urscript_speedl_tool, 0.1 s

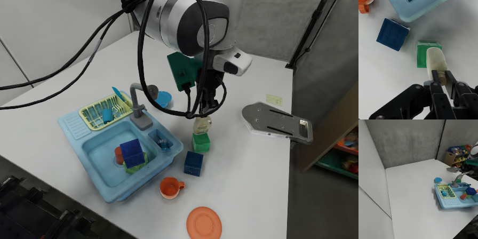R 80 380 400, -1 100 0, -20 0 98, 15. Camera 557, 1 72 69, 100 -2 0

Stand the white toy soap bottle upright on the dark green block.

speedl(in_tool([-0.005, -0.003, 0.042, 0.00, 0.00, 0.00]), a=5)
rq_move(255)
